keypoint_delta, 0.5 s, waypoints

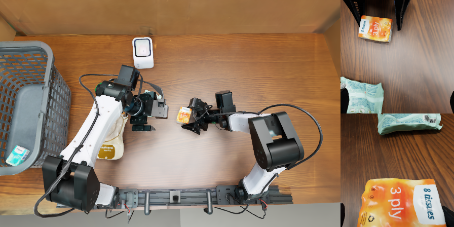R 86 871 281, -84 53 15, 27 17 95, 89. L -46 736 241, 51 86 1, -7 6 -100, 89. Camera 896, 2 95 32, 100 -2 0

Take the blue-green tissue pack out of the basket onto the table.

R559434463489502547529485546 L404397467462532581408502544
